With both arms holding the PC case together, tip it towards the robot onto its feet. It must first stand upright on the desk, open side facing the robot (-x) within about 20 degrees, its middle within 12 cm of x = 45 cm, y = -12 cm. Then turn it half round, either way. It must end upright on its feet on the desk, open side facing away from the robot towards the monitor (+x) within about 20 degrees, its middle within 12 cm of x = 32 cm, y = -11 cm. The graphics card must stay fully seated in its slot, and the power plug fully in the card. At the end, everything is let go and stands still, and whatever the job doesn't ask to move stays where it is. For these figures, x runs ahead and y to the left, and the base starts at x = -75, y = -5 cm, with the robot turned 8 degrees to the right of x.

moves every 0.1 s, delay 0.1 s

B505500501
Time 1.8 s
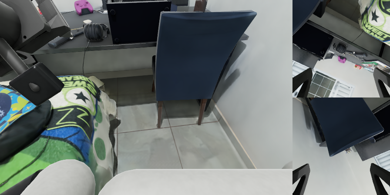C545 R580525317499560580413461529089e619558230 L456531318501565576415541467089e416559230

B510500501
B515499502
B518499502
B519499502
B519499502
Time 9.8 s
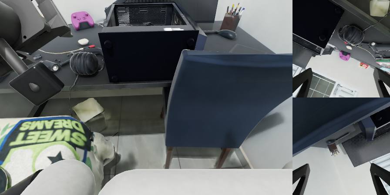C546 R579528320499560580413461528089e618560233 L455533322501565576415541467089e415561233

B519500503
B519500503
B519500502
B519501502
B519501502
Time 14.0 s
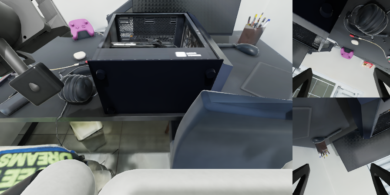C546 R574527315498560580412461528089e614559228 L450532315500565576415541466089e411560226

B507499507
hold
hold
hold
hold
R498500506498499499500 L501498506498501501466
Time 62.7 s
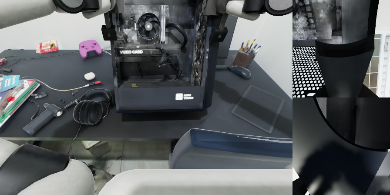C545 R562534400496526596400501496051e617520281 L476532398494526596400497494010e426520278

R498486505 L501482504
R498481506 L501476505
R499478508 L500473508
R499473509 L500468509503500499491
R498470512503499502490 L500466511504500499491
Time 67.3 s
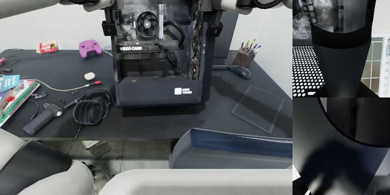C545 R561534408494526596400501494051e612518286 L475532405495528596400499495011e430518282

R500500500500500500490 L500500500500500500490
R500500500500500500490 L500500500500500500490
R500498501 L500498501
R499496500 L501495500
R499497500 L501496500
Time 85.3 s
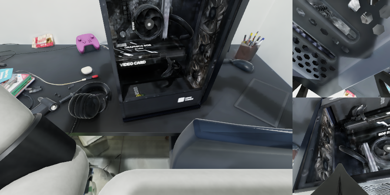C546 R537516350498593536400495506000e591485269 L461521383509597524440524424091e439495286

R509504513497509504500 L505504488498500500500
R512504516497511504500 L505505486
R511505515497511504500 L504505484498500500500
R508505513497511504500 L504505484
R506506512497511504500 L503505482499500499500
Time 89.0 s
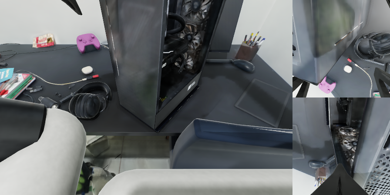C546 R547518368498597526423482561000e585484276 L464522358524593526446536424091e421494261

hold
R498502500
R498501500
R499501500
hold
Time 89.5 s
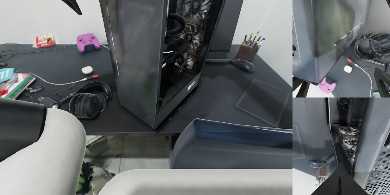C546 R547518368498597526423482562000e584483275 L464522358524593526446536424091e421494261

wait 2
R503501499
R507501497
R513501501
R517501506
R517502513
R516505518
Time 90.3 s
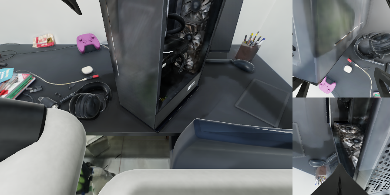C546 R550517370496596527423480560000e585484276 L464522358524593526446536424091e421494261

R511507516 Le503495498
R503508511 Le504494498
R499505507499502500500 L502500498501501499500
R500504506499503500500 L505500496
R499503506499505501500 L505501493501502498500
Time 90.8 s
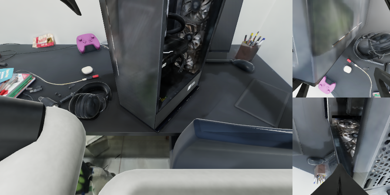C546 R552518375497596527423480561000e583486280 L464523357524593526445535424091e421494261

R499502507499506501500 L506501492500503498500
R498503508499507502500e500507507 L508502490500504498500
R496504510500507503500e500508508 L510503488500505499500
R494505511500507503500 L511504486501506498500
R491504511501507503500 L511505486501507498500
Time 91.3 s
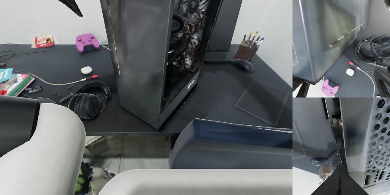C546 R552518379498596527431479569000e582487282 L466522354529592527444539427090e418497259

R490505510501507504500 L511506487501508497500e494507495
R489506509501506504500 L511507488501509497500e494507496
R489506508500506504500e500507506 L512506487502510497500
R489506508501507504500e501508506 L513507487502510496500
R489507507501506505500 L515509486502510495500
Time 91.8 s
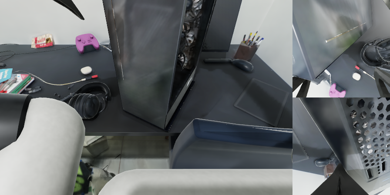C546 R551517383497595530443474578000e580488284 L468523351537589529440546435090e414503257

R489507507501505504500 L516510486502510495500
R487507508501505504500 L517510485503511494500
R486507508501505504500 L517510486503510494500 B500500506
R484507508501504504500e499508508 L518509486503510494500
R483507507501503504500e499510509 L517509486503509494500
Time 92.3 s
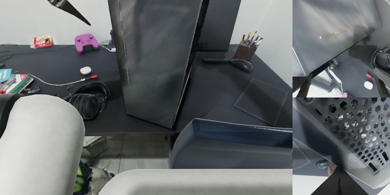C546 R550517388496594534455468583000e580489285 L473524347548582530438557445090e408515258

R483508506500503504500 L517509486503509494500
R483508506500502504500 L518510486502508494500
R481508507501502504500 L519509485501507495500
R480509506501502504500 L519508485501507496500
R479509504501501504500e499511508 L519508486501506496500
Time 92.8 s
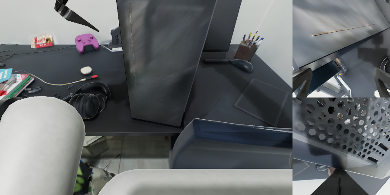C546 R548516391494592538464462585000e579491287 L477525344557576531439564453089e406527259

R478510504500500504500e500513510 L519508486501504496500
R478511503500499504500 L521507485501504497500 B500500506
R478511502499499503500 L521507486501504497500e499509497 B500500507
R476510502499499503500 L520506487502503497500
R474511502499498503500 L520506487501502497500
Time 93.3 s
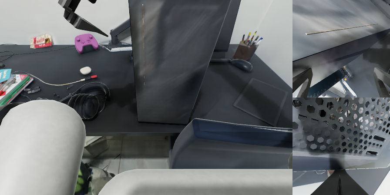C546 R545516396491590543472456585000e579494290 L483526339562572533442569458089e405534259

R473511501499498503500e496511509 L520506488501502497500
R472512500499498503500e497512510 L520506488501502497500
R500500500500500500500 L500500500500500500500 B500500500
R500500500 L500500500500500500500
R506502496 L496500503
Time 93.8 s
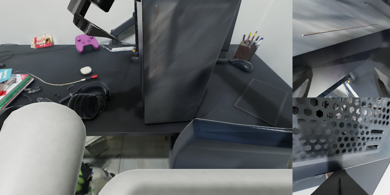C546 R543516398490588546476453585000e579496292 L487526337563569534443572460089e405537259

R504503497 L499502501
R503503497e502496496 L499501502
R503502499e500496497
hold
hold
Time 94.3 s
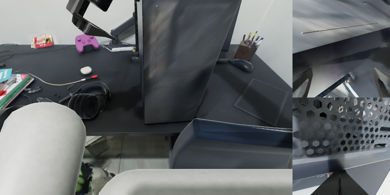C546 R545517397490589545476454585000e579495291 L487526337563570534443572460089e405537259

hold
hold
hold
hold
hold
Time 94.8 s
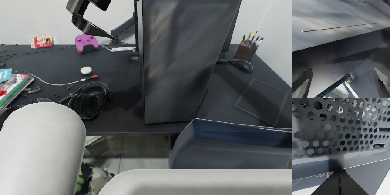C546 R545517397490589545475454585000e579495291 L487526337563569534443572459089e405537259

R496502501501500501500 L503502497
R493504502 L506502495
R490506502500501502500 L509504492501500499500
R488507502 L511504491
R483507502499500502500 L513504490501500498500e500503495
R477508502499498503500e495511509 L516505488e500498494
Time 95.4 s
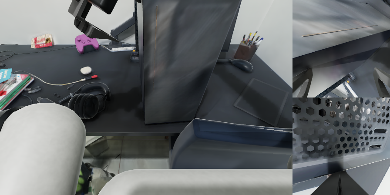C546 R544517398490588547478452585000e578495292 L489527335564568537446573459089e405539258

R474510501499497503500e495513510 L520507487500501499500
R473513499497496502500 L521507487
R473513498496494502500 L522507487500501500500
R471514498495493503500 L522506487500500500500
R471514497495492503500 L523507487
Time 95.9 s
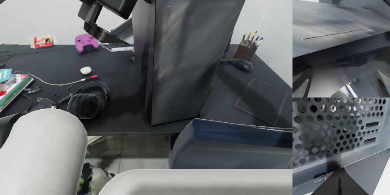C546 R540515402485586549481449584000e577498294 L495526332564566539448575459088e405537256

R472515497496493502500 L522508489499499501500
R500500500500500500500 L500500500500500500500
R500500500 L500500500500500500500
R502502499 L495500503
R500504500 L499502500
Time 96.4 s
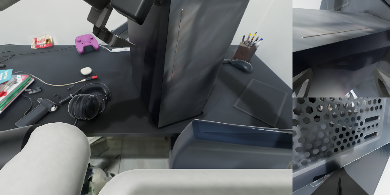C546 R541519401483586549481448583000e580503294 L501530329565565539449575459089e408536254

R500503499
R500502499
R500502499
R500503500
R499502500
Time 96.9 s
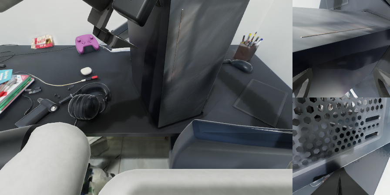C546 R541519400483586549481448584000e580503294 L501530329564565540449576459089e408536254

R496502500499499500500 L503500498
R493503500 L507501497
R490504501499498501500 L511502496499499501500
R487506500499497502500 L512500498
R483508499498496502500 L515501497500498500500
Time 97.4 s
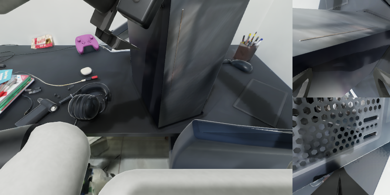C546 R541518401483585550482448583000e579503294 L503530328563566541449575458089e409534254

R479510497497495502500 L518502496
R474511496496494502500 L521503496499499500500
R472513494495493502500e499491507 L521504497
R472513495493492502500 L522503498498499501500
R500500500500500500500 L500500500500500500500
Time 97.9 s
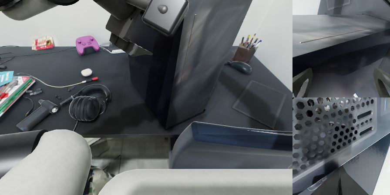C546 R539520403479583551483446582000e580505296 L509531327561566544449575457088e410529254

R500500500500500500500 L500500500500500500500 B500500500
R497508493 L495504503
R501506495 L496508500
R504504492 L498502500
R502503494
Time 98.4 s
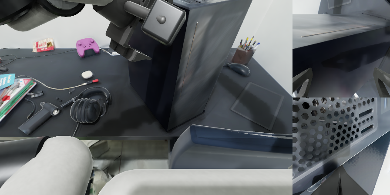C546 R533523400479583552482445581000e577506293 L502534325561565544450575457089e404532252

R500503496e499507499
R499502498e496507501
R499502498
R499502499e495502499
R499502499e495502499
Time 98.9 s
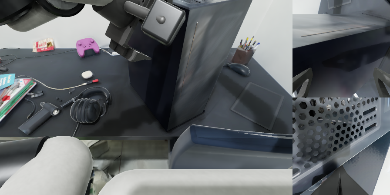C546 R534523400479583552482445581000e578507293 L502534325561566544450575457089e404532251

R505500497 L494497500
R511497496 L488494501
R511489493 L487484505499498500500
R510479494 L489474508499497499500
R508472492502499500500 L492464512497494501500
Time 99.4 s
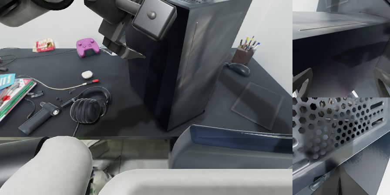C546 R536523397478585548482448584000e580507291 L498530327560567545450574456089e405531252

R506465491504498499500 L495460515495491502500
R508473484505498499500 L491469524494488504500e512469517
R509485478505498499500 L486482528493487505500e512476517
R509493485503500500500 L489499521492491502500
R513492488503501500500 L487503522492491503500
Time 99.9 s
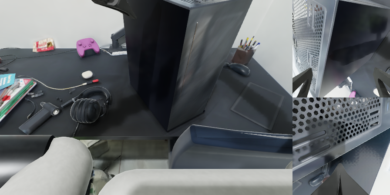C546 R538517388477584549477447581000e586505286 L493518337548574547455567441089e408519257

R513491482504501500500 L483495526494489504500
R512491479504500500500 L481492530494488503500
R514489479505500500500 L484494529494489503500
R514490478504500500500 L483495531494489504500
R513492476504500500500 L481495533494489504500
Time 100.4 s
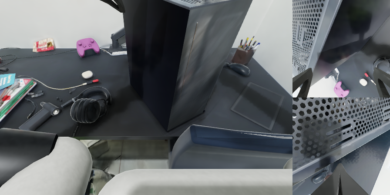C546 R541516378477583551475444579000e595507279 L484518350536582545463557426089e413512263

R511492485503501500500 L489495521497493503500
R511493484 L491497523498494502500
R512493480503501500500 L490498529497493502500
R512493475503500500500 L486498537496492502500
R512491485503501500500 L494498523497495502500
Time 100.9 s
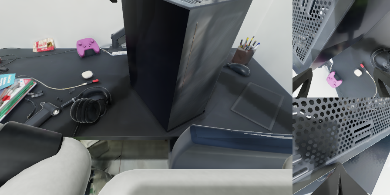C546 R544516369476582552473443578000e602511273 L478516363527585545470552420089e418505268

R511493486 L496501523497496502500
R510494481503500500500 L494502530497496501500
R511495476 L490503538497495501500
R512493485503501501500 L495504525498497501500
R511494485 L498504524498497501500
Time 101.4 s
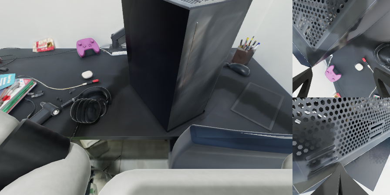C546 R548516358475581553473442577000e608516265 L473517378520588543476547415089e428500278

R511495481 L497503530498497501500
R511496476 L493503537497495501500
R511494485503502500500 L497506525497497501500
R510495486503501500500 L499507525498497501500
R511497482 L498507530498497501500
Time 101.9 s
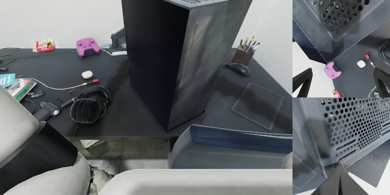C546 R551517350476581554472441576000e612521260 L471519391517589542479544413089e437500287

R511498477 L494506536498496501500
R511500482 L498513528498497501500
R508497492 L502508515497499501500
R508496495 L500503512500499500500e497496510
R506493498 L497496510
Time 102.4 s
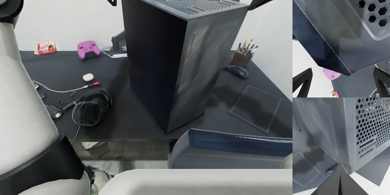C546 R559524341476581554471441576000e620529254 L475529404514591539481541411089e450507298

R505491500 L497494507499498500500
R505500504503501501500e503487488 L499501505498498500500e497479504
R504509503e503493487 L501507504497499500500e497483503
R503506502 L502509502497499500500
R503500503503501500500 L500508502
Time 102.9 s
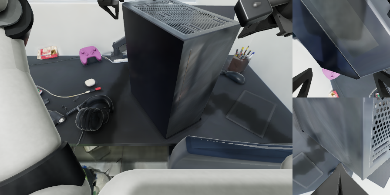C546 R558539339477580556472440575000e620540247 L474545405513592536482538409089e448517299

R503510503 L502505502499499499500e499494501
R502508502 L502505502e499495501
R503502503 L501503501
R503500504 L501500502500500500500
R503503503 L502501502
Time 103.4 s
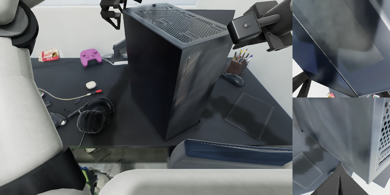C545 R558546347477580555471441575000e620541254 L473549412513593534483536408089e447517306

R502503502 L501502501
R503499503 L501501501500499499500
R502500503
R502499503
R502497503 L500497502
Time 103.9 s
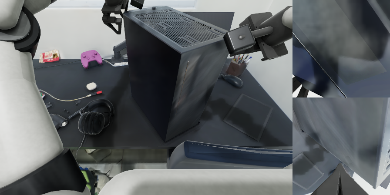C546 R560553341477581554472441576000e622546246 L475556406513594533482535408089e448522302

R502496503 L500496502
R502496503 L500497502
R502497502 L499498501
R501498501
hold
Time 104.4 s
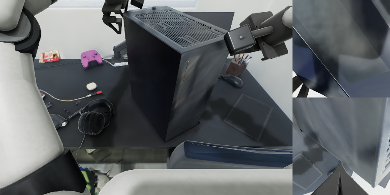C546 R560553342477580555472440575000e622546246 L476556407514593533483535408089e448522302

L500498501
hold
hold
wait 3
R499499502 L501499498
R498499503 L502499497
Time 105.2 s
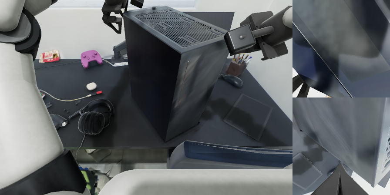C546 R560553342477580556472440575000e622546246 L476556407513593534483536408089e448522302

R496498506 L505499494
R495498508 L507500491
R495498509 L505498490e492484492
R496498509 L505497489e492483491
R499497509 L504496489500504500500
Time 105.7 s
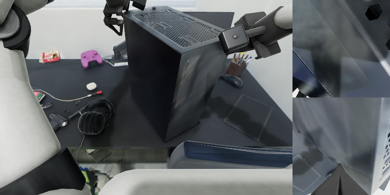C546 R558554345476580555471440575000e622543249 L476556404511593535484536408091e445520300

R501497508 L502498489499506501500
R504496508 L500500489499508502500
R504496509 L499501488498508502500
R505497510501500500500 L498501487498509502500
R505497510 L498502487497509502500
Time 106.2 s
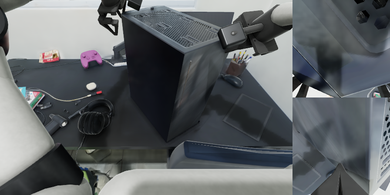C546 R560554348476581554472441576000e622542251 L473555401512593535477537410091e441517296

R505496510502499500500 L497503486497509503500e493492493
R504496511 L496504485497510503500e493492493
R504495512501499500500 L498503484497511503500
R504496513 L498503484498510502500
R504496513501498500500 L498505482497510503500
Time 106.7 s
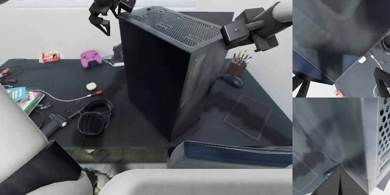C546 R562553353475580554471441575000e622541252 L467554397511593534465536413091e437516293

R503496513 L498505481497511503500
R503496514502498500500 L499505480497511503500
R502497515 L500505480497511503500
R502497515501498500500 L501505479497511503500
R500497514501497499500 L502505479497511503500
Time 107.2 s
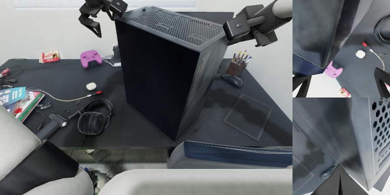C546 R565553359474580554469440574000e621539255 L462554392511594533453534418091e431516288

R499497514501497499500 L503505478497510502500
R498497514501497499500 L504505478497510502500
R498498514501497500500 L505505477497511503500
R497498514501497500500 L506505477497511503500
R496498514501497500500e497483511 L507505477497510502500
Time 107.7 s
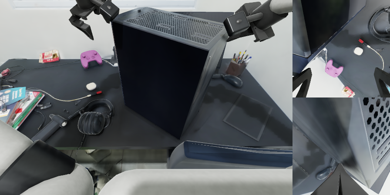C546 R567553365472580554467440573000e620536259 L458553385510594532445532423091e426518283

R495498514500497499500e497482512 L507506477497510502500
R493496512500496499500 L507507477497510503500
R491493512501495499500 L507507476497510503500
R490495513501495500500 L506505479499508502500
R489495513501495501500 L504504479499507501500
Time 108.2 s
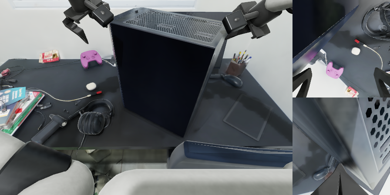C546 R568555372472581552465441573000e619531264 L457554378510595530437530428090e422519279

R488496512501495501500 L503503480499506501500e491500487
R487496512501495501500 L501501481499505501500e491499487
R487495512501495501500 L501499482500504502500
R486495512500495501500 L500499482501503501500
R485495511500495501500 L498498482
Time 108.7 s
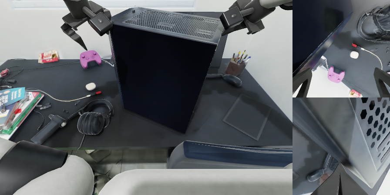C546 R568554378469580551462440571000e616527269 L458556369510595528431527433090e417521273

R484495511500494501500 L499498483501500501500
R483495510501494502500 L500498483
R481495510501494502500 L501498483
R481495509500494502500e489486513 L501499484501500501500
R480496508500494501500e488485514 L501499485
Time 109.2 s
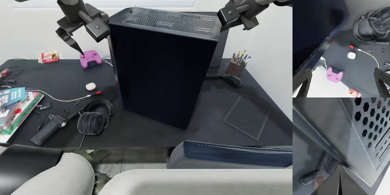C546 R566554386465580549460440569000e612524275 L458556361509595530431528433090e413526267

R480497506499494500500 L502499485
R480496505500494501500 L501498487501499501500
R481497503500494501500 L501498489
R481495502500494502500 L502499490
R487495500500495502500 L496499493e496500493
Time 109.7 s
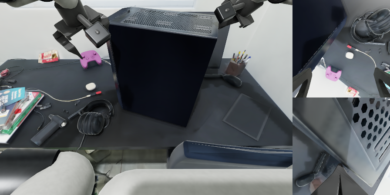C546 R565554389464580548457441568000e609521279 L459556356508595531431528433090e411529263

R493495499500496501500 L491499496e496499493
R501494498500497501500 L485496498
R509494499 L484495498
R517491495 L478494494
R524489491 L474492489
